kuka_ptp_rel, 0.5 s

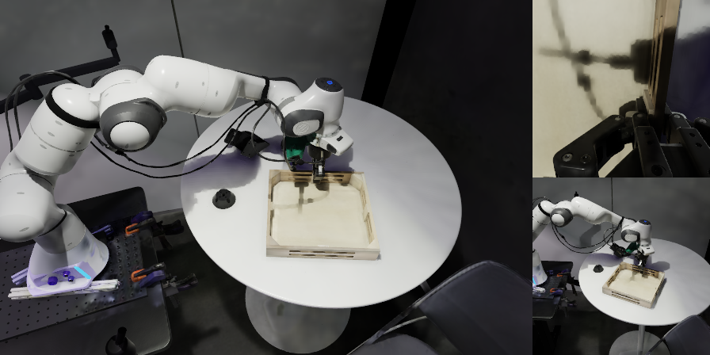R joints -3 44 -1 -74 0 119 19, 747 -50 29, 1 -1 -100, 38 92 -1, 15. Camera 341 -648 837, 24 61 -75, 93 -36 0

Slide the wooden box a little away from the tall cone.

PTP_REL {A1 -0.81, A2 1.99, A3 -0.09, A4 3.61, A5 0.08, A6 -1.95, A7 -1.00}
GRIP(0.0)
